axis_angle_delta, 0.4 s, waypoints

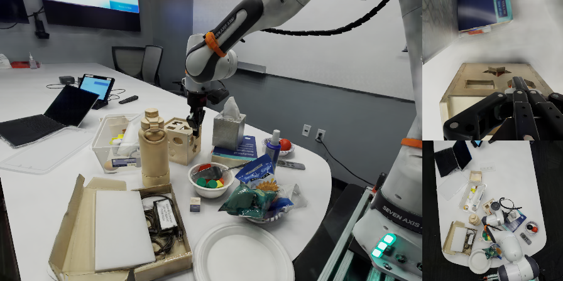R 630 68 130, 0 1 -100, -43 90 1, 0. Camera 61 568 471, 62 -65 -44, -70 -72 6

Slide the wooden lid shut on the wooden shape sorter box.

position: -0.7 -0.1 0.2; rotation: -0.54 0.82 -0.21 0.6; gripper: 0.0
